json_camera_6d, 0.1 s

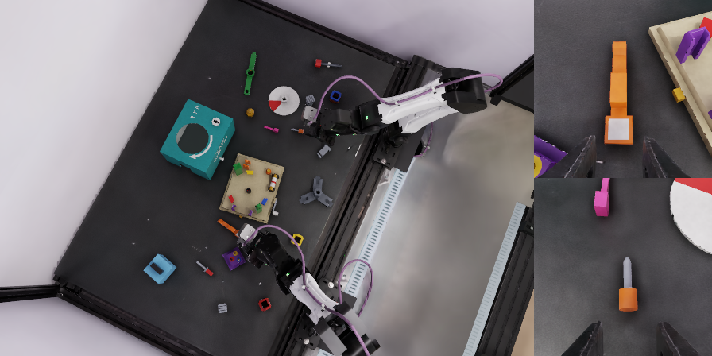R 139 -156 1388, -62 -1 78, 27 -94 21, 28. L -64 182 1315, -64 -31 71, 59 -79 19, 24. Camera 1369, 0 -22 -98
{"right": {"position": [0.139, -0.156, 1.388], "rotation": [-0.732, -0.341, -0.589, 0.272, -0.940, 0.206], "gripper": 0.028}, "left": {"position": [-0.064, 0.182, 1.315], "rotation": [-0.499, -0.537, -0.680, 0.589, -0.786, 0.189], "gripper": 0.024}}

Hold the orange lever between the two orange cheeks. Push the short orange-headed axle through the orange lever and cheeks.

{"right": {"position": [0.135, -0.157, 1.398], "rotation": [-0.734, -0.341, -0.587, 0.272, -0.940, 0.206], "gripper": 0.026}, "left": {"position": [-0.069, 0.183, 1.326], "rotation": [-0.518, -0.530, -0.672, 0.583, -0.793, 0.177], "gripper": 0.034}}
